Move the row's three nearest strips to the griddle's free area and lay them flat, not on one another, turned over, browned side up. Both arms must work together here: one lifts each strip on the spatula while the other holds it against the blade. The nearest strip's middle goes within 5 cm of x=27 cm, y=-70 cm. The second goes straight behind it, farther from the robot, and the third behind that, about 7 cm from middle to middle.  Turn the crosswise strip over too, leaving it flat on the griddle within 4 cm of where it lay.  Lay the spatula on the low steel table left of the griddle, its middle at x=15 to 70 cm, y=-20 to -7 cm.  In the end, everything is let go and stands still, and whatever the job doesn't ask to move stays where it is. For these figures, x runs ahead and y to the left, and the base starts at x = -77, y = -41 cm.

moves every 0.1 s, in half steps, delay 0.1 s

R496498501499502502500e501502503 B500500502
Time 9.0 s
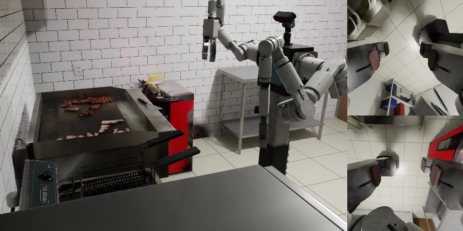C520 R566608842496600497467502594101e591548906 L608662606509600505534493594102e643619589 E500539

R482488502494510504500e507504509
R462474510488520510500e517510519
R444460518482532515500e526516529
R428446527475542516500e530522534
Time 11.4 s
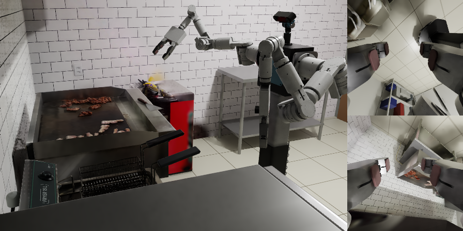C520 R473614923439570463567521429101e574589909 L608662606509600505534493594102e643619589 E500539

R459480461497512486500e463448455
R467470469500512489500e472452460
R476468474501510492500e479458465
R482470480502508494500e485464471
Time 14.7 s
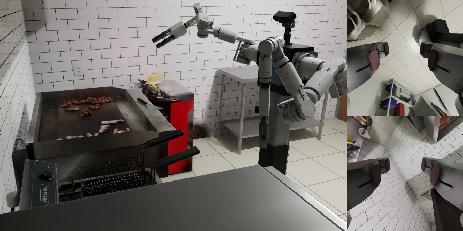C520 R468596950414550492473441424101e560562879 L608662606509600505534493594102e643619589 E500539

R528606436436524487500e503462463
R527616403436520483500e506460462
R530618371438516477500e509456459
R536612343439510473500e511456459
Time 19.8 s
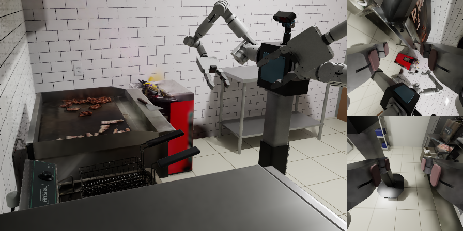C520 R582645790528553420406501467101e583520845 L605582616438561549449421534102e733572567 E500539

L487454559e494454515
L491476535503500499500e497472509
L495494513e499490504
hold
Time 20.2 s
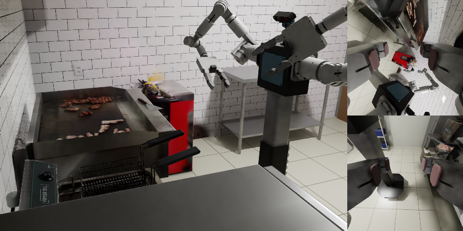C520 R582645790528553420406501467101e583520845 L603574627438560551449420532102e732563570 E500539

hold
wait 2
L497502497e498500499
L486508486496496499500e495492502
L470516476491492497500e487480506
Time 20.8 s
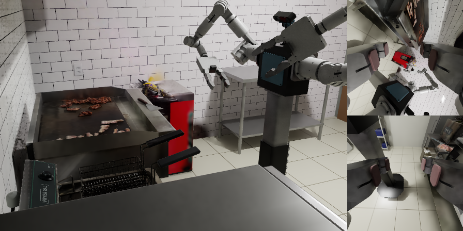C520 R582645790528553420406501467101e583520845 L602574626438560550449420532102e731562570 E500539

L457524467488490493500e476470506
L442530460486488493500e467462509
L430538459481486493500e455458511
L419544466477488492500e440456512
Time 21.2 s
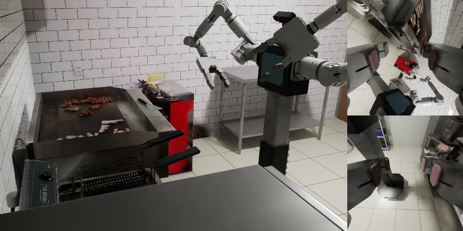C520 R582645790528553420406501467101e583520845 L591579618436567538443426535102e725555572 E500539

L408550477476492491500e420454513
L398558492476496491500e405462514
L393566514477502494500e390472515
L385574541479506494500e377486516
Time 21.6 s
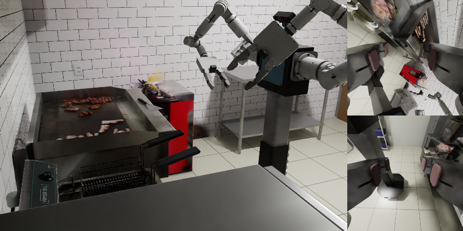C520 R582645790528553420406501467101e583520845 L571589614438575522437435544102e708547574 E500539

L383582568483510494500e365502518
L382592601489516496500e356522521
L390602630492520497500e357542524
L404606656499524497500e360560527
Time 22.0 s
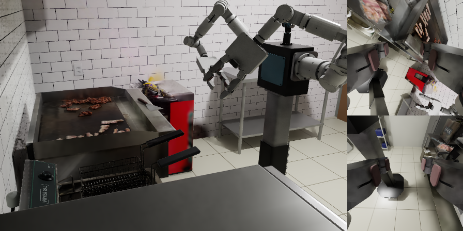C520 R582645790528553420406501467101e583520845 L545605629441579518440442556102e681549579 E500539

L418606676507524498500e369576532
L436602685513522499500e381590535
L455594690518522498500e392600539
L473582684520520499500e408602541
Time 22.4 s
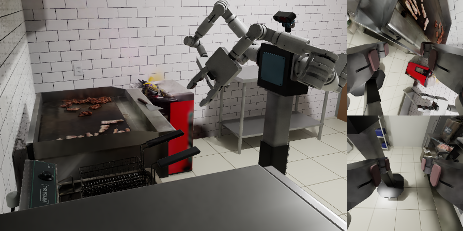C520 R582645790528553420406501467101e583520845 L529625666445577532450439561102e654565585 E500539

L484568677522518498500e422604544
L495554658522514498500e437598543
L500540634520510497500e454586538
L503528608518508496500e467570533
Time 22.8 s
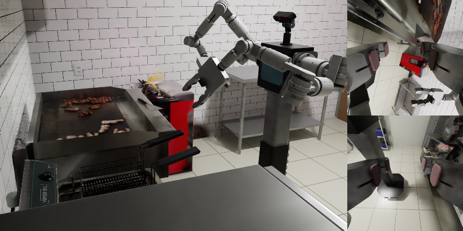C520 R582645791528553420406501467101e583520845 L525637700450571550456430556102e639585593 E500539

L504518576513506499500e478554524
L503510544509504499500e489532513
L502504518e496512505
hold
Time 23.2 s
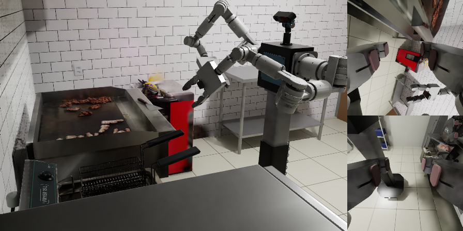C520 R582645791528553420406501467101e583520845 L525641714453567557457426552102e635594598 E500539

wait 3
B504498501
B509495503
B513493504
B516491504
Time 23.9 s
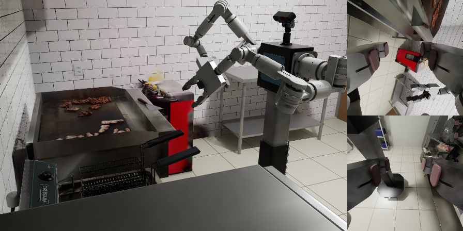C520 R581645790528553420406501467101e582520845 L524641714453567557457426551102e634595598 E500539

B517490505
B518490505
B518490506
B518490506
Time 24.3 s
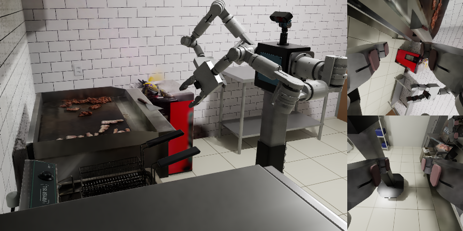C520 R576645790529553420406501466101e577520845 L520641713453567557457426551102e631595599 E500539

B518490506
B518490506
B518490506
B518490506
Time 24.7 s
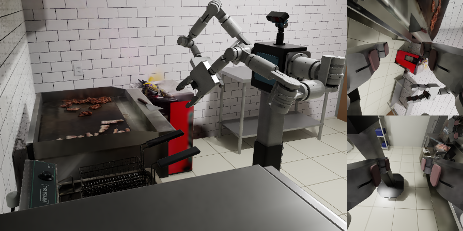C520 R571645790530553420406501465101e571520845 L515641712452567557456426551102e627595599 E500539

B518490506
B518490506
B518490506
B518490506
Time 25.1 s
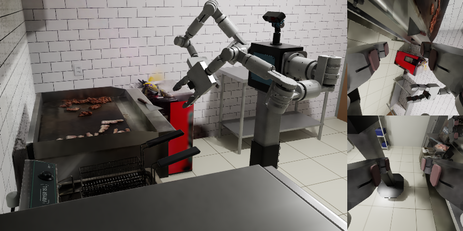C520 R565645790530553421407501464101e565520845 L511641712451567556456426550102e623595599 E500539

B517490506
B517489506
B517489506
B518489506
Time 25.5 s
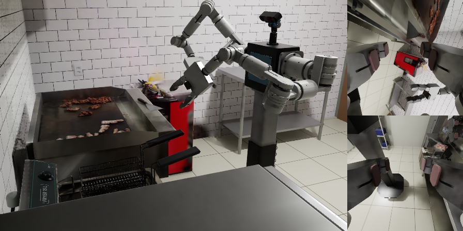C520 R560645790531553421407501464101e559520844 L506641711451567556455426550102e620595599 E500539

B518490506
B518490505
B518490506
B518490506
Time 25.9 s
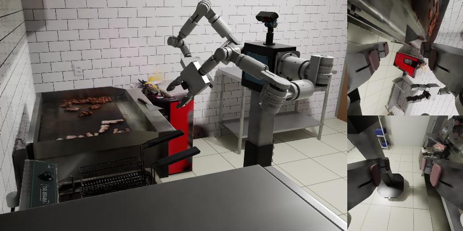C520 R554645789532553421407501463101e553520844 L501641710450567555455426549102e616595600 E500539

B518490506
B518490506
B518490506
B518490505
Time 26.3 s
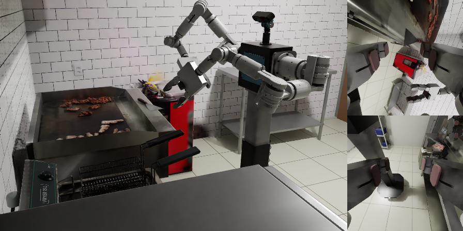C520 R549645789533553422408501462101e547520844 L497641709450567555454426549102e612595600 E500539

B518490505
B518490506
B517490506
B517490506
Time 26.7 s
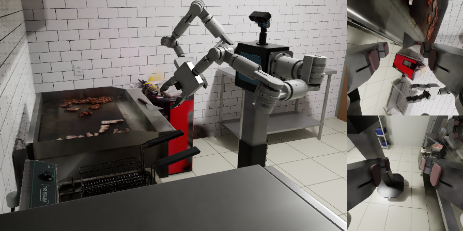C520 R543645788533553422408501461101e541520843 L492641708449567554454426549102e609595600 E500539

B517490506
B518490506
B518489506
B518489506
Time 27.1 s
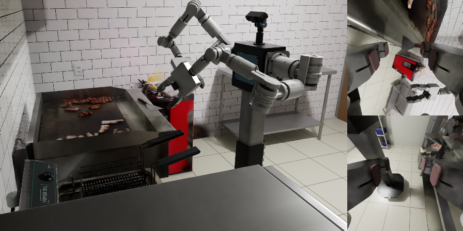C520 R538645788534553422408501460101e535520843 L487641707449567554453426548102e605595600 E500539

B518489506
B518490506
B518490506
B518490506
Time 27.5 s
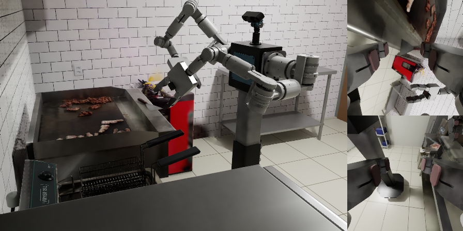C520 R533645788535553423409501459101e529520842 L483641706448567553453426548102e602595600 E500539

B518490506
B518490506
B518490506
B518490506
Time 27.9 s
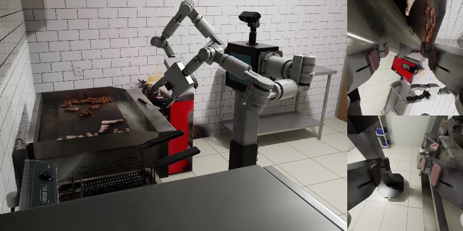C520 R527645787536553423409501458101e523520841 L478641705448567553452426547102e598595600 E500539

B518489506
B517489506
B517489506
B517490505
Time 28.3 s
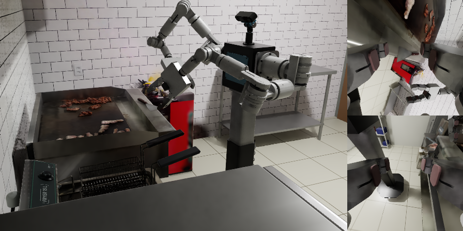C520 R522645786536553423410501457101e517520841 L473641704447567552452426547102e594595600 E500539

B518490506
B518490506
B518490506
B518490506
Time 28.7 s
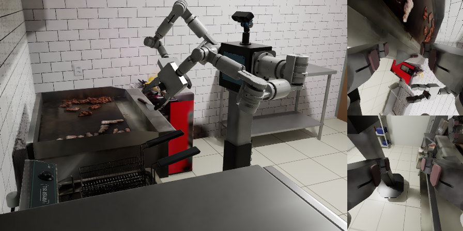C520 R516645786537553424410501457101e511520840 L469641703447567552452426546102e591595601 E500539

B518490506
B518490506
B518490506
B518489506
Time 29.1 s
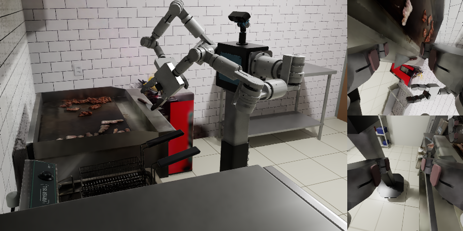C520 R511645785538553424410501456101e505520839 L464641701446567551451426546102e587595600 E500539

B517489506
B517489506
B517490505
B518490505
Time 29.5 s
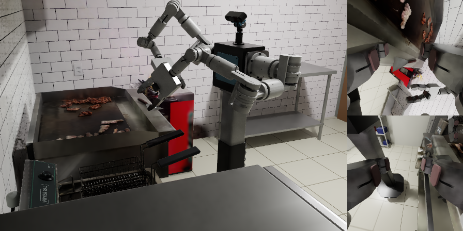C520 R505645784539553424411501455101e499520838 L459641700446567551451426545102e583595600 E500539

B518490506
B518490506
B518490506
B518490506
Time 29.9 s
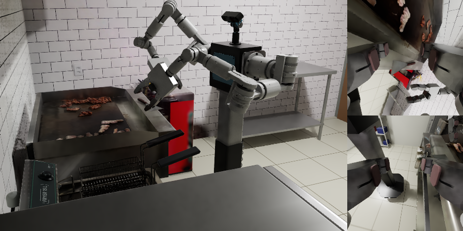C520 R500645783539553425411501454101e493520837 L455641699445567550450426545102e580595600 E500539

B518490506
B517489506
B517489506
B517489506
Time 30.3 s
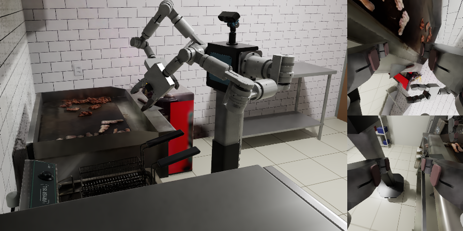C520 R495645782540553425412501453101e488520836 L450641698445567550450426544102e576595600 E500539

B518490506
B518490506
B518490506
B518490506
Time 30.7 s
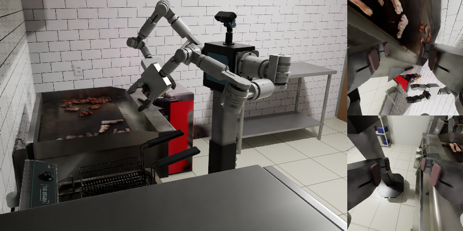C520 R489645781541553426412501452101e482520835 L446641696444567549449426544102e573595600 E500539

B518490506
B518490506
B518489506
B517489506
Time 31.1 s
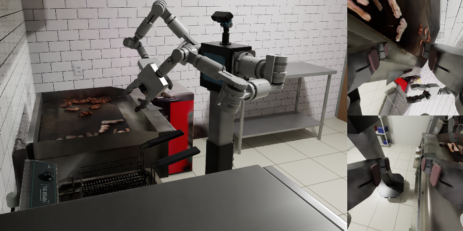C520 R484645780542553426413501451101e476520834 L441641695444567549449426543102e569595600 E500539

B517489506
B517490506
B518490506
B518490505
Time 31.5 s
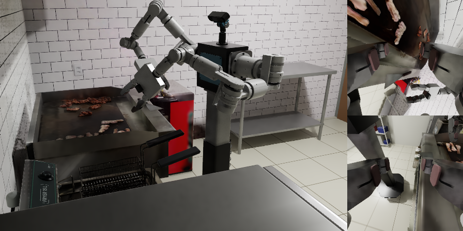C520 R479645779542553426413501451101e470520833 L437641693443567548448426543102e565595600 E500539

B518490505
B518489506
B518489506
B517489506
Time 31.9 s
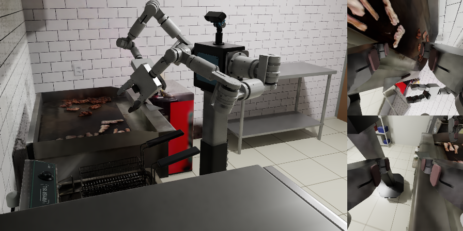C520 R473645778543553427414501450101e464520832 L432641692443567547448426542102e562595599 E500539

B517490506
B517490506
B518490506
B518490506
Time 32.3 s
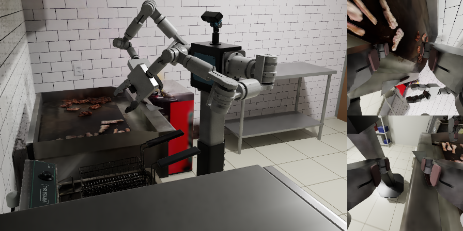C520 R468645777544553427414501449101e458520831 L428641690442567547448426542102e558595599 E500539

B518489506
B518489506
B518489506
B518490506
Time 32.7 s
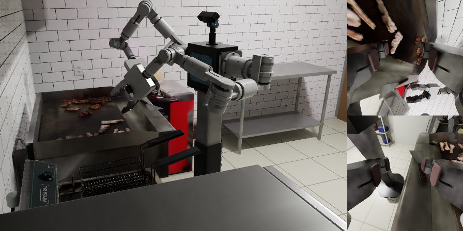C520 R462645776544553428415501448101e452520829 L423641689442567546447426541102e554595599 E500539

B518490506
B517490506
B517490506
B517489506
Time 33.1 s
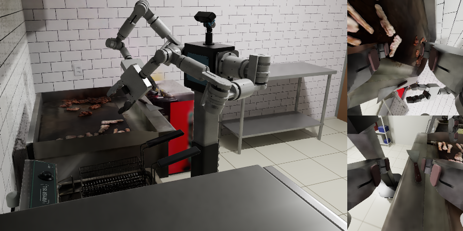C520 R457645774545553428415501447101e446520828 L419641687442567546447426541102e551595598 E500539

B518489505
B518489506
B518490506
B518490506
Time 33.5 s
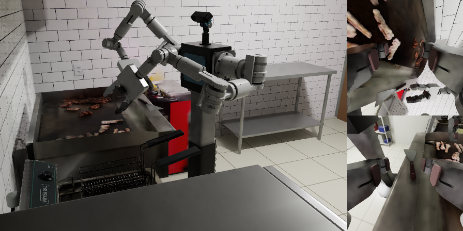C520 R452645773546553428416501446101e441520826 L414641685441567545447426540102e547595598 E500539

B517490506
B517490506
B517489506
B513492504
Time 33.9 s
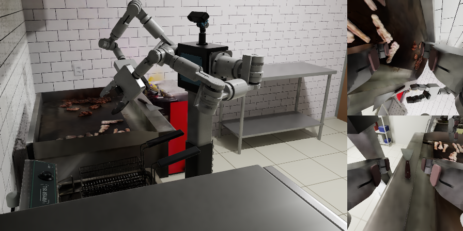C520 R447645772546553429416501446101e435520825 L410641683441567545446426540102e544595597 E500539

B509494503
B505497502
hold
hold
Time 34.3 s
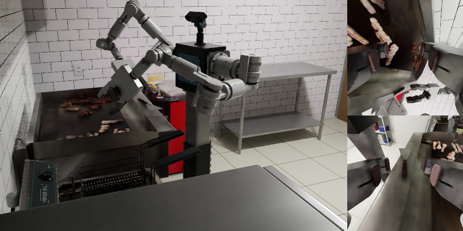C520 R444645771547553429416501445101e432521824 L407641682440567544446426540102e541595597 E500539

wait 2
R514516483500498500460
R528534466500496500460
R533540462500496500492
R531542465500496500484
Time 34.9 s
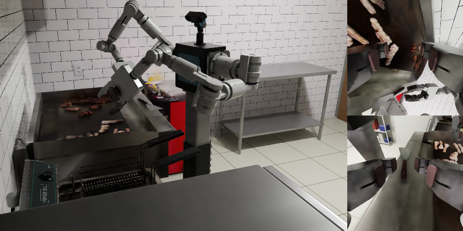C520 R446649766547553430417500444052e430522821 L407641682440567544446426539102e542595597 E500539

R522538474
R516532484
R507518493
R503504499
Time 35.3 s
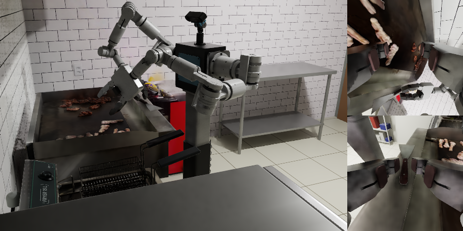C520 R450657762549553431418500442045e427525817 L407641682440567544446426539102e542595597 E500539

hold
hold
hold
hold
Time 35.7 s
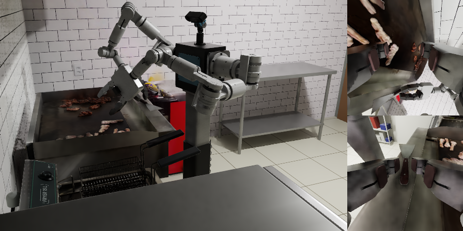C520 R451657761549553431418500442045e427525817 L407641682440567544446426539102e542595597 E500539

hold
hold
hold
hold
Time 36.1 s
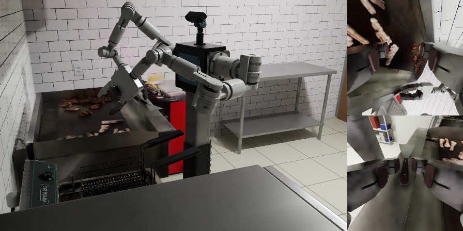C520 R451657761549553431418500442045e427525817 L407641682440567544446426539102e542595597 E500539

hold
hold
hold
hold
